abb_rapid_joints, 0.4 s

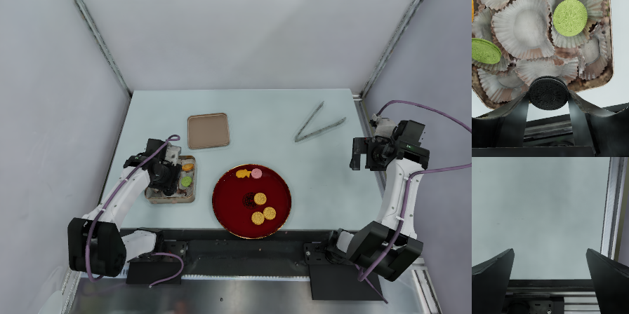R joints -28 69 67 -57 -15 -23, 254 -399 201, 56 0 -83, 1 -100 0, 85. L joints -8 68 46 -50 1 5, 211 279 91, 31 -6 -95, -22 -98 -1, 46. Camera -169 6 959, 51 3 -86, 2 -100 -2
T_ROB_R: MoveAbsJ [-27.6,68.9,67.1,-57.1,-15.3,-23.0], vmax, fine, tool0;
T_ROB_R: g_MoveTo 85.0;
T_ROB_L: MoveAbsJ [-8.2,68.2,45.7,-49.6,0.8,5.5], vmax, fine, tool0;
T_ROB_L: g_MoveTo 46.1;

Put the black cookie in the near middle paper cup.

T_ROB_L: MoveAbsJ [-6.7,69.2,40.7,-41.8,1.6,7.0], vmax, fine, tool0;
T_ROB_L: g_MoveTo 34.0;
